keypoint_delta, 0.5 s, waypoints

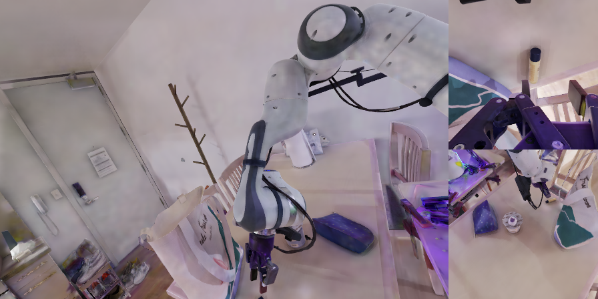R -111 532 459, -43 88 -19, 42 1 -91, 47. Camera 613, -9 23 97, 92 39 0

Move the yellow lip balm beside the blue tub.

R486522501496498507491496495
